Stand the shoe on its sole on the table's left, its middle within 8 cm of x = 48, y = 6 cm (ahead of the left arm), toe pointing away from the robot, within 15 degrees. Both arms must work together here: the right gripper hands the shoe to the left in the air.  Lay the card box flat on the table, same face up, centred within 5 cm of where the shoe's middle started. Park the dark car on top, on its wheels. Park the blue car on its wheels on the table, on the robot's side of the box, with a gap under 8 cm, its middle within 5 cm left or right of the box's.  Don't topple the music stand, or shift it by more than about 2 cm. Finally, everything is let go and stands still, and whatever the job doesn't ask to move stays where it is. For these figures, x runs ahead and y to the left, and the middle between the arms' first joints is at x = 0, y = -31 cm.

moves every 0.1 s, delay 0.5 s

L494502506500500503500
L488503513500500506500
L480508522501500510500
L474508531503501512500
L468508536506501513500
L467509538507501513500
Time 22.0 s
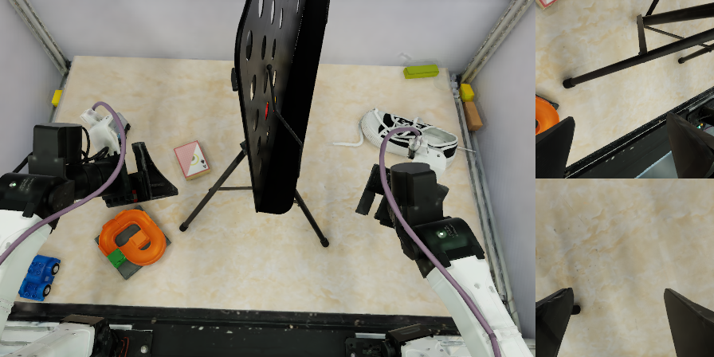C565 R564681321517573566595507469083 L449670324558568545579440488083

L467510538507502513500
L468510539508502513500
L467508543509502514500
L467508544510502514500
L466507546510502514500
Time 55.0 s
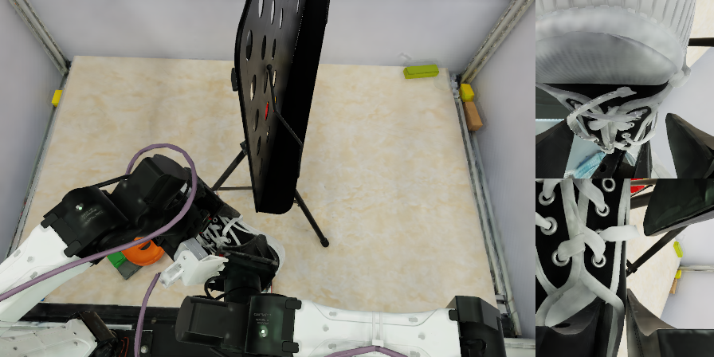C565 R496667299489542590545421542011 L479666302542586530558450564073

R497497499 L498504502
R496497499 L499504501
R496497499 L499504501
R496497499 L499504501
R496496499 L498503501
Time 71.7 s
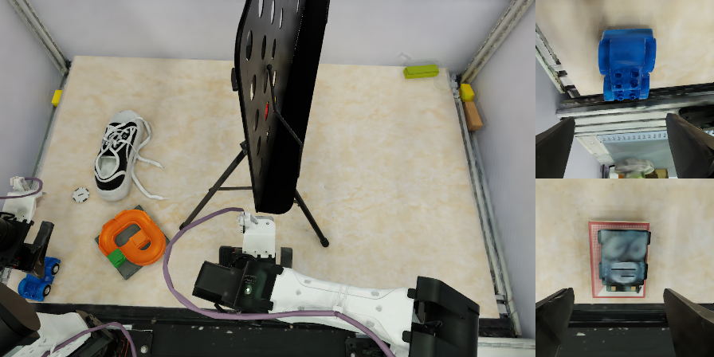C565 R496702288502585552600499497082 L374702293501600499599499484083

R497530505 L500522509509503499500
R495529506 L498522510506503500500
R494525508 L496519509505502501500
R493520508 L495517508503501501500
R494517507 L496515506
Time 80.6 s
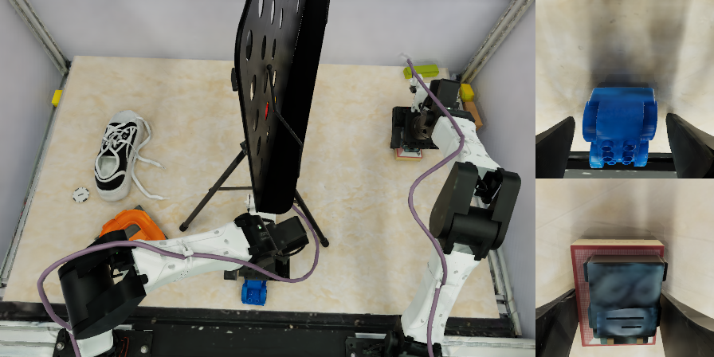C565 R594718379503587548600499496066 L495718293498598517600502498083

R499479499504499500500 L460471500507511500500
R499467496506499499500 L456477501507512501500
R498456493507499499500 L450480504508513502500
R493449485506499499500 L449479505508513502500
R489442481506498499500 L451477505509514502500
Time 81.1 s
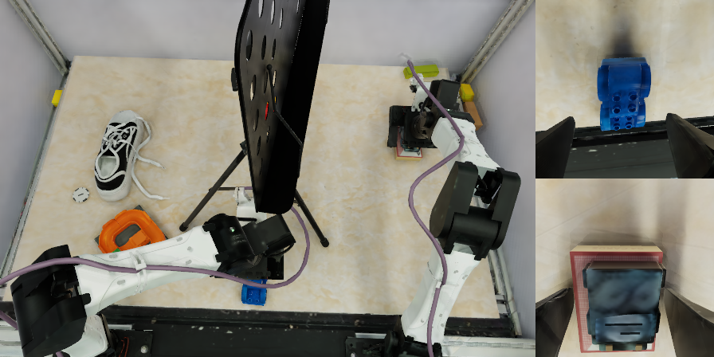C565 R594718381502586551600500496082 L492702293512596526599489494083

R485443475505498499500 L452478504509514502500
R479451469502498499500 L451479503508515503500
R476461464 L451479502508515504500
R471469461499498499500 L452479502508515504500
R469473459498498500500 L453480500508516504500
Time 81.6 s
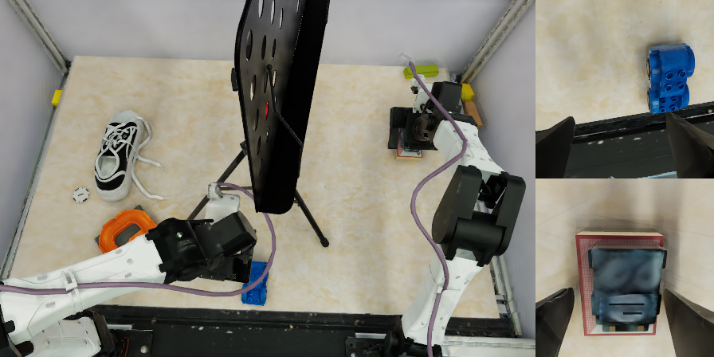C565 R594713377502585553600500496082 L476696294515593534598490482083

R470473460 L452482499507516504500
R473474462500501499500 L455483498506517504500
R472476460500501499500 L462488496504516503500
R472477461 L470492494502515503500
R473480461500501499500 L477495493501514502500
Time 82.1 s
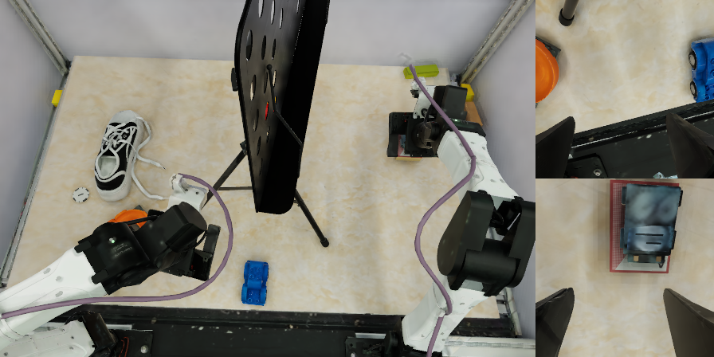C565 R585703363500586551600500500082 L457687298518588544595495470083

R473482460 L487497493500512501500
R473483460 L495498494499510500500
R473485460 L501499494499508499500
R473486460501503500500 L503499495499507498500
R473487461501503500500 L503499495499505498500
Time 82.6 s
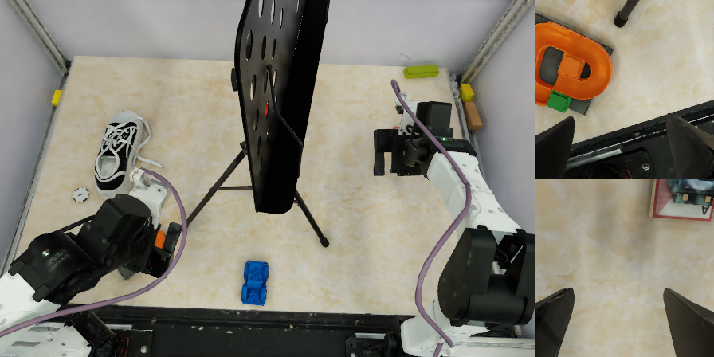C565 R574700348499587549600500503082 L442683300519585548593501462083

R474489461500503499500 L503499495499505498500
R474492461500503499500 L502498496499503498500
R474493460501504499500 L501498497499502498500
R475495461501505499500
R475495461501505499500
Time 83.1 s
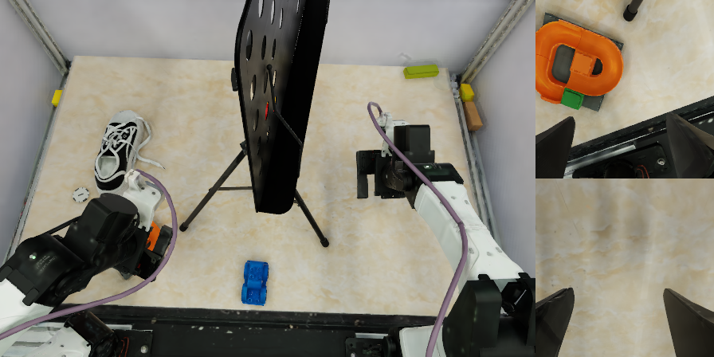C565 R563698336498587549600500504082 L441683299520586548591503458083

R475495463501506499500
R477497463501506499500 L501499501
R476498463501506499500 L501498502
R477499464501507499500 L500499501
R477499466502507499500 L500499501
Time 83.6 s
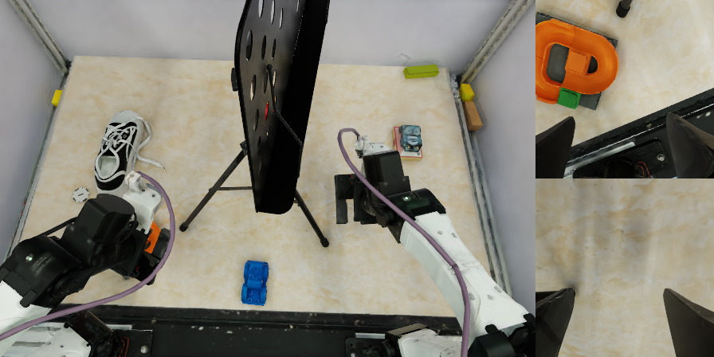C565 R551698322497587548600500506082 L442683298523586545589500455083

R477499467501508498500 L500499502
R477499468501508498500 L500499502
R477499470501509498500 L500499501
R475499472500509498500 L500499501
R472497475500509498500 L500499501
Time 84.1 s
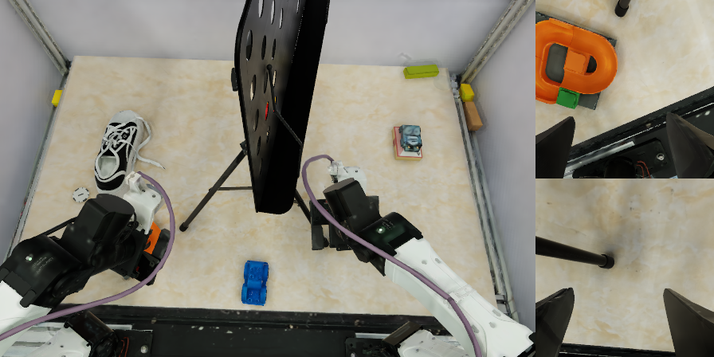C565 R537699309495588548600501508082 L442683298523586545589500455083

R470493479500509499500 L501499501
R465489484498509500500
R464487486496509500500
R464487487495508499500
R465488490491506499500 L501499501
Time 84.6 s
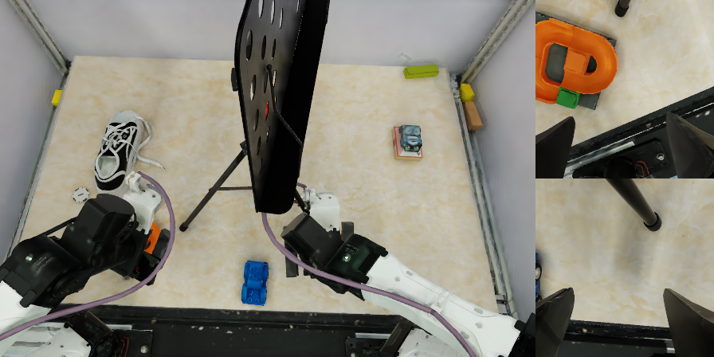C565 R525703295498590544600499507082 L442683298523586545589500455083

R470488491489505499500
R475489494488504499500
R482491495488503499500
R487494496489503499500
R491495497490502499500
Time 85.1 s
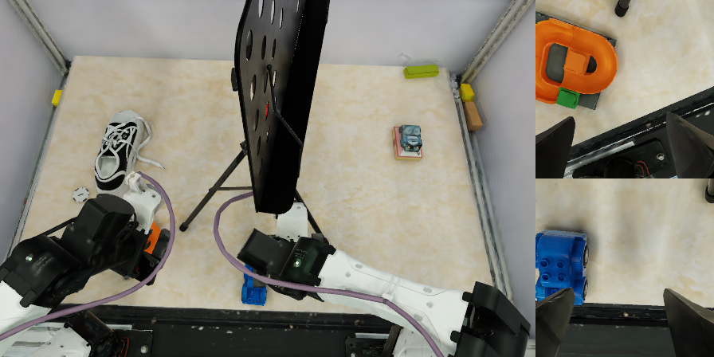C565 R509702291500592538600500502082 L442683298523586545589500455083

R494495499491503499500
R495494500493502499500
R497492500495502499500
R498494500496501499500
R499495500496501499500
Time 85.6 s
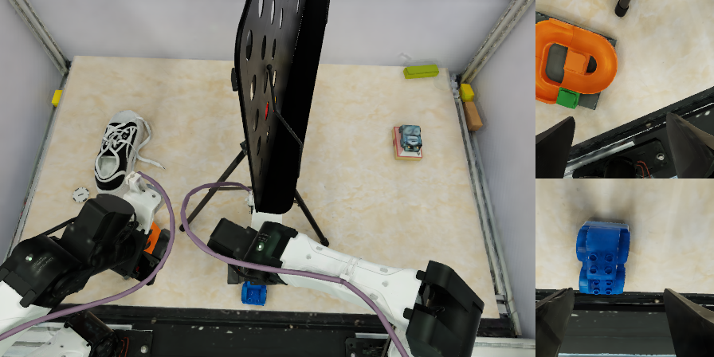C565 R499702290500597525600500500082 L442683298523586545589500455083

R499497502496501499500
R500495502497501499500
R501493501
R501490500
R501490500
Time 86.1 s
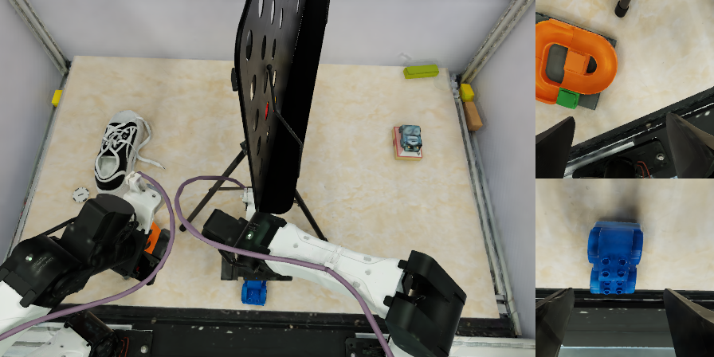C565 R496704291500598519600500498082 L442683298523586545589500455083

R501490501
R501490501
R501491501
R503494500
R504497499
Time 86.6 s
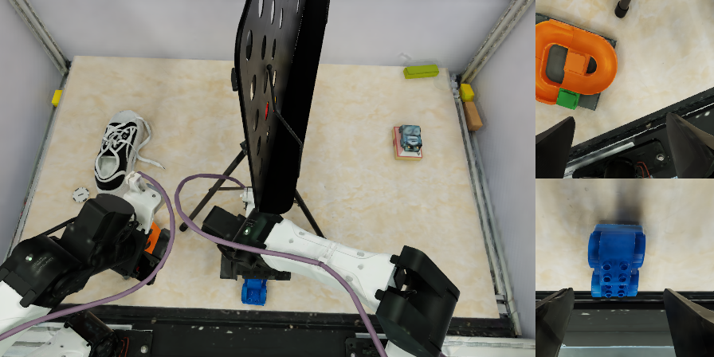C565 R496705291500599516600500497082 L442683298523586546589500455083

R503498500
R501498501
R500498501
R499498501
R499498501
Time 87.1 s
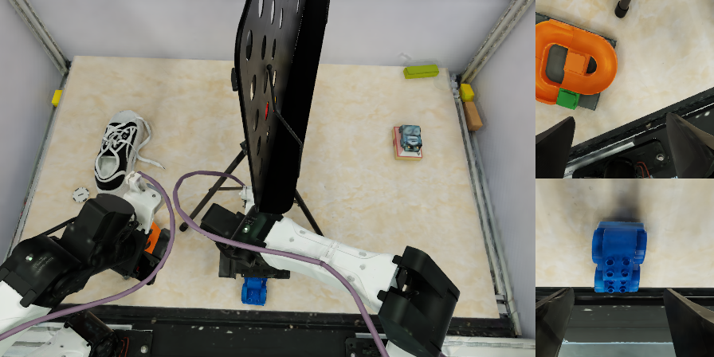C565 R496703291501599516600500497082 L442683298523586546589500455083

R499498501
R499498501
R499498501
R499498501
R499498501
R499498501
R497504498
R494511494
R493521493
R495528494
R498532492
R499532493
R500531495
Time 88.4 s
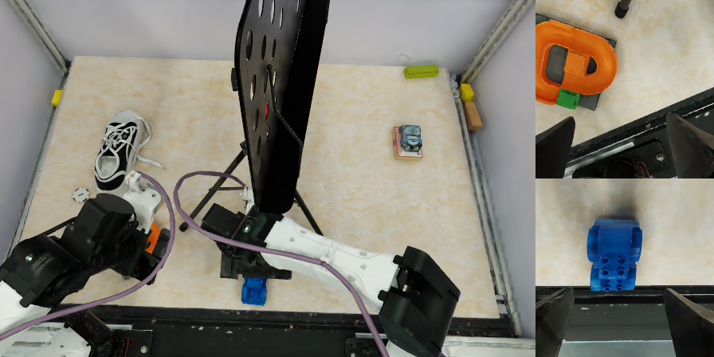C565 R496703291501599516600500497082 L442683298523586546589500455083

R501531495499500497500
R502530495499500496500
R502528495499500496500
R503524495499500496500
R504525494498500496500
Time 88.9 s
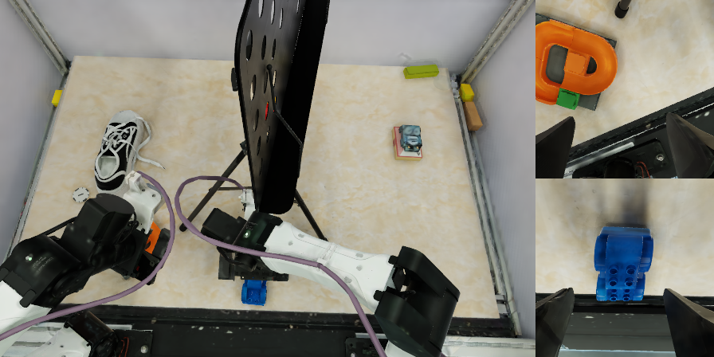C565 R494708291498598518600503497082 L442683298523586546589500455083

R505525494498500495500
R505526494498500495500
R506524494498500495500
R507521493498500495500
R507518493498500495500
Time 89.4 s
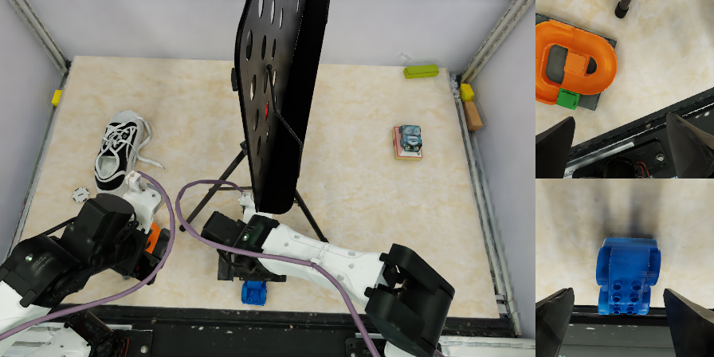C565 R493711292497598518600504497082 L442683298523586546589500455083

R506518494498500495500
R507518493498500495500
R506518493498500495500
R506516494498500495500
R504510495499500497500
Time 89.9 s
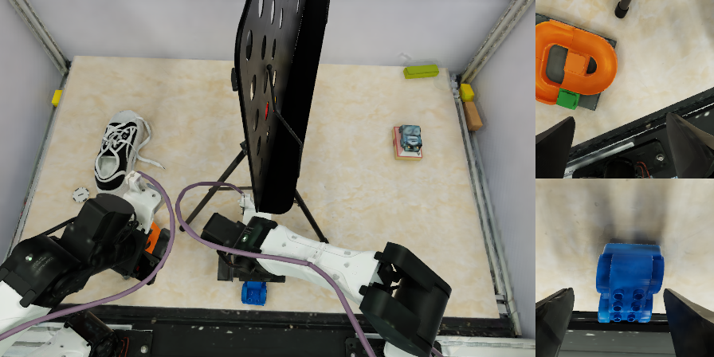C565 R493713292497598518600504497082 L442683298523586546589500455083

R501503498
hold
R499498501
R499497501
R499497500
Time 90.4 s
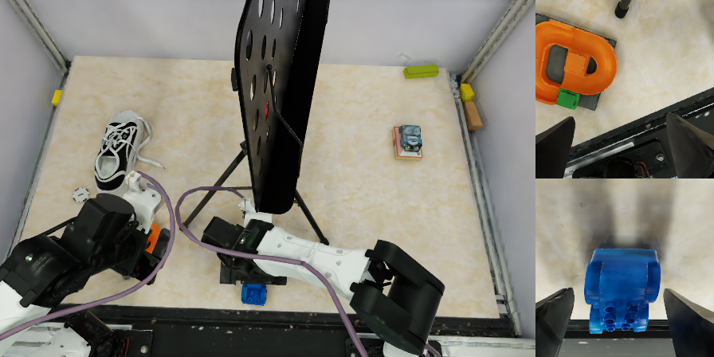C565 R495718290501599516600499498082 L442683298523586546589500455083

R499498500
R499498500
R499498500
R499498500
R500498501
R499498500
R500498500500500501460
R500498501500500501460
R500498500500500501460
R500498500500500500460
R500498500500500500460
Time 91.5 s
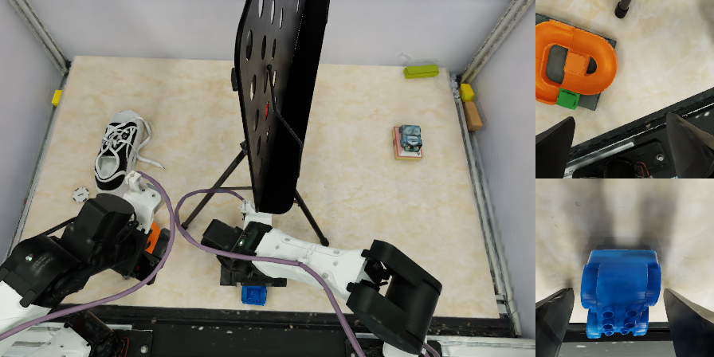C565 R495718290502599516600499497077 L442683298523586546589500455083

R500498500500500500460
hold
hold
R500491500
R501485500
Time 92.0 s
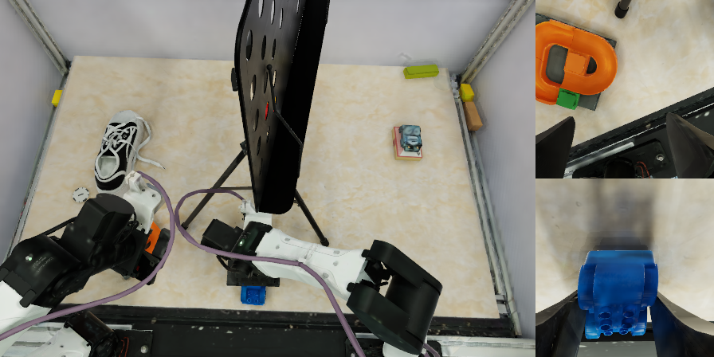C565 R495718290502599516600499497054 L442683298523586546589500455083

R504475498
R505467497
R513464494
R520464490
R530470488
R538477487
R546487490498500496490
R551493494498500495490
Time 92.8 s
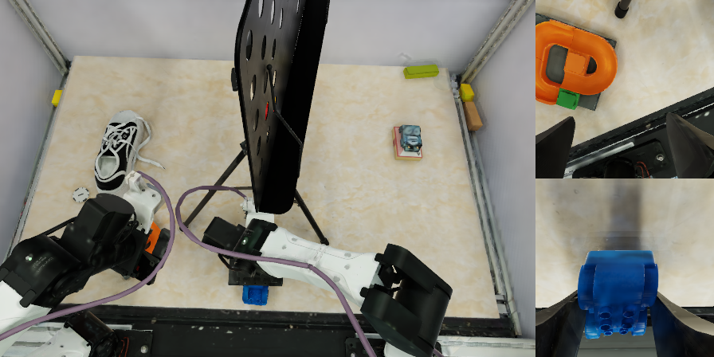C565 R496710289500599517600500497054 L442683298523586546589500455083

R551496502498500495490
R550498508498499496490
R547499514497498496490
R545502517497497496490
R543503520496496497490
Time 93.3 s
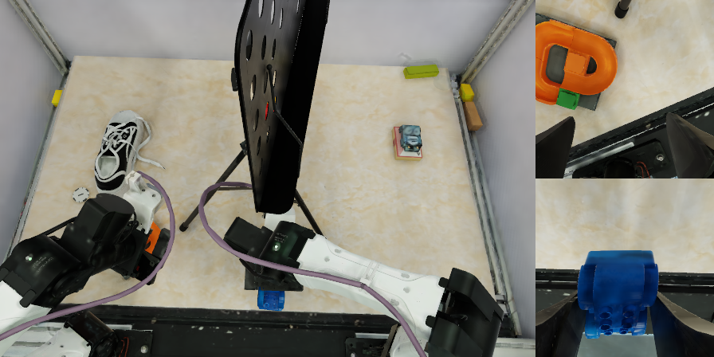C565 R508699285498598519600503497054 L442683298523586546589500455083

R540504520496495497490
R538505522496494498490
R535505523496493499490
R534506525496493499490
R532506528496493500490
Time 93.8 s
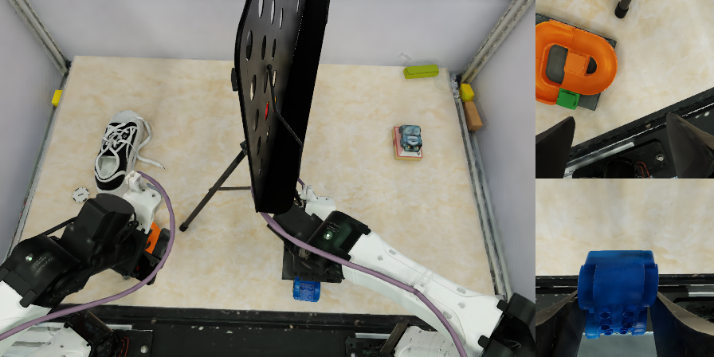C565 R525696291500598520600501493054 L442683298523586546589500455083

R529507531497493501490
R527507534497493502490
R524506538498493502490
R523504541500493503490
R523504543501494503490
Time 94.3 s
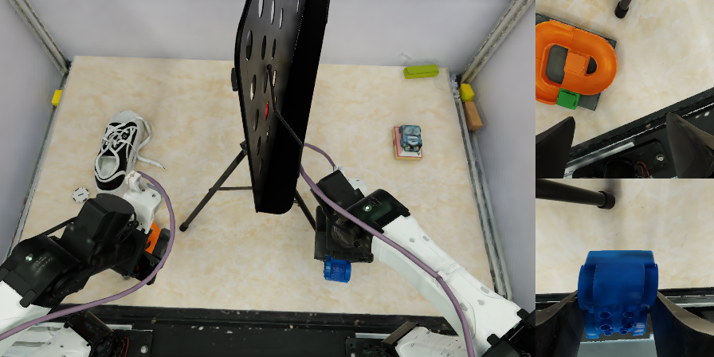C565 R541696300503598518600498492054 L442683298523586546589500455083

R525505542501494503490
R526506543500494503490
R526507543500494503490
R527508543501495503490
R527509542501495503490
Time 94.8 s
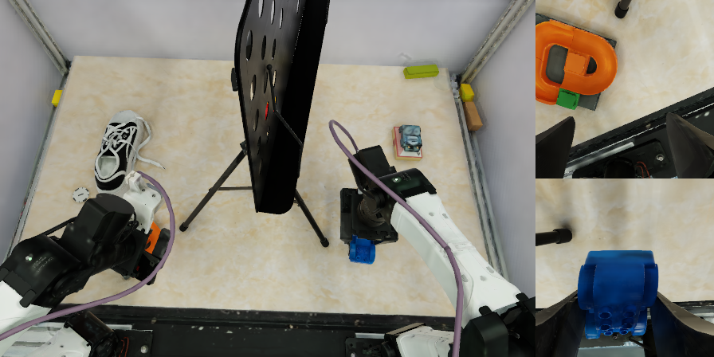C565 R555697312504599516600497494054 L442683298523586546589500455083

R529509541501496503490
R529509542501496503490
R530511541501496504490
R531512540501496504490
R531514539501496504490
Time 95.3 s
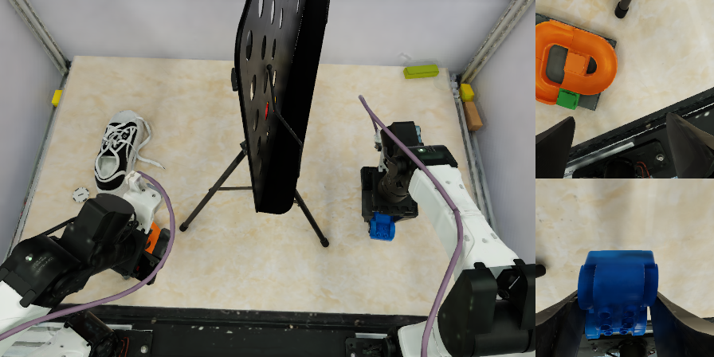C565 R567698323504599515600497495054 L442683298523586546589500455083

R531514539501496503490
R530517537501497503490
R530520535501497503490
R526525529500497503490
R523529526500497503490
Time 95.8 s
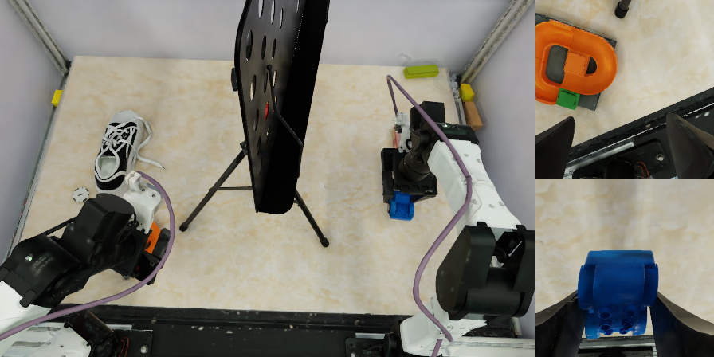C565 R581701337504599515600497495054 L442683298523586546589500455083

R515532521501497503490
R510534518502498504490
R506532514502498504490
R503532511502498504490
R502530506501499504490
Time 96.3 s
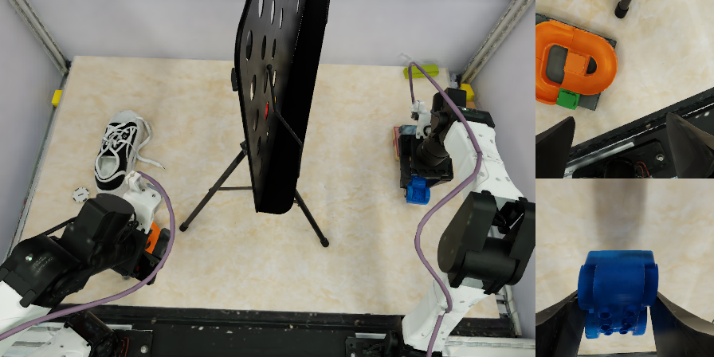C565 R591707346504599514600497495054 L442683298523586546589500455083

R500528503500499504490
R501523503500499503490
R501519504500499503490
R501518503499499503490
R500517502499499504490
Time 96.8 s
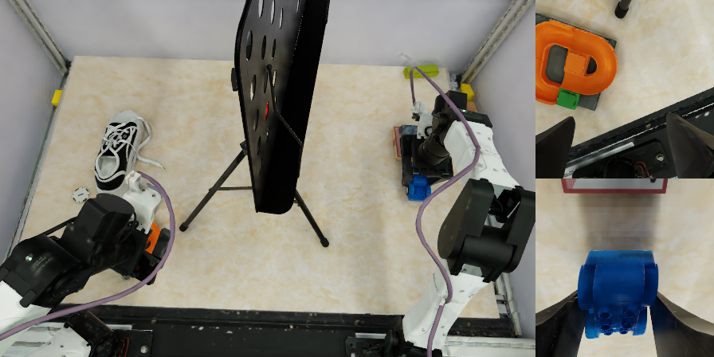C565 R593713349504599516600497496054 L442683298523586546589500455083

R500517501498499504530
R500515501499499504530
R501513501499499503528
R500507501
R500495500502500501500
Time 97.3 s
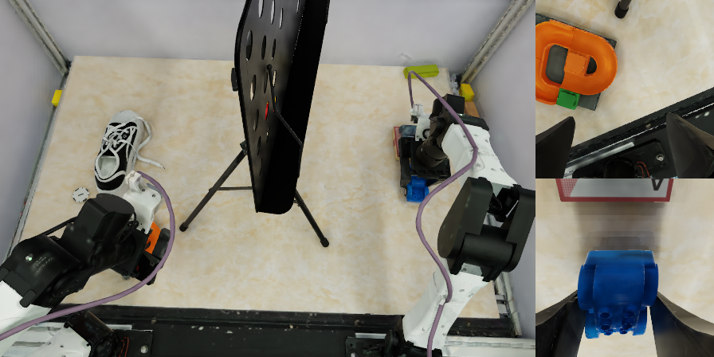C565 R593714349504598517600497496054 L442683298523586546589500455083

R499486500504500501500
R499473499508500500500
R500460500512500499500
R500451503519500499500
R501449507524500499500
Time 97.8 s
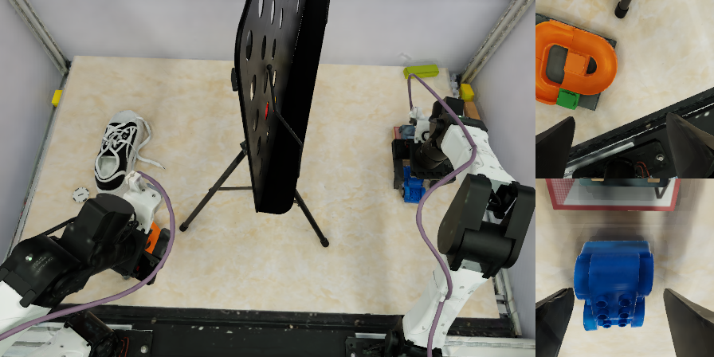C565 R594717349502599516600499497082 L442683298523586546589500455083

R501456508527499501500
R501463510528499501500
R501467513530499502500
R501466516532499501500
R501464518533498501500
R501461520533498501500
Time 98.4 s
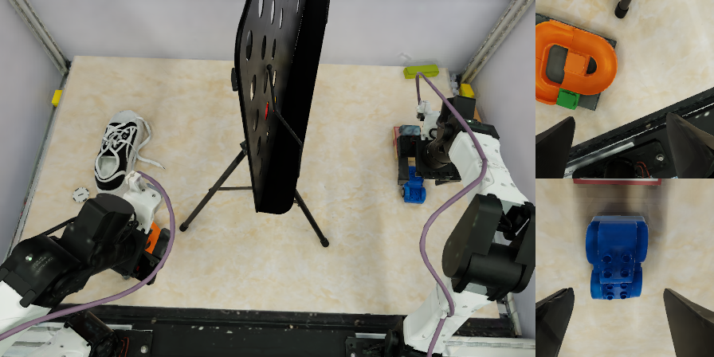C565 R593705347504595532600497496082 L442683298523586546589500455083

R501464520529498501500
R501469519524498501500
R500476517517499501500
R500482513512499501500
R499485510509500501500
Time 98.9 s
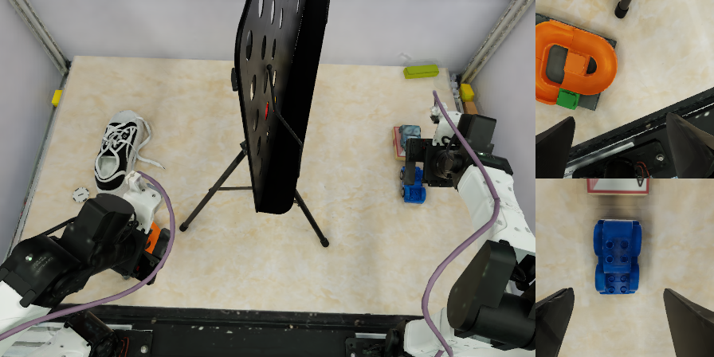C565 R593697347503582557600499496082 L442683298523586546589500455083

R499487508507500501500
R499488506507500501500
R499488506506500501500
R500489505506500501500
R500491504504500500500
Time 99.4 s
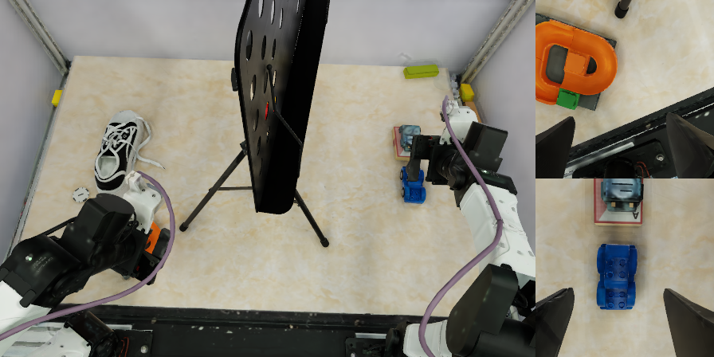C565 R594693350502572569600499497082 L442683298523586546589500455083

R501496503
R500500501
hold
R500502499
R500502499
